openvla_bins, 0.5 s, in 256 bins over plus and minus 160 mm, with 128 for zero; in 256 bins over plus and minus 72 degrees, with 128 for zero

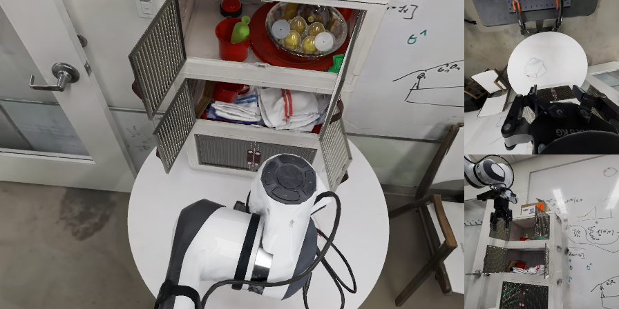R 70 149 799, 2 36 93, -95 -29 13, 87. Camera 1315, 0 -50 -87

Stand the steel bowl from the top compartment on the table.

137 90 112 139 137 143 253
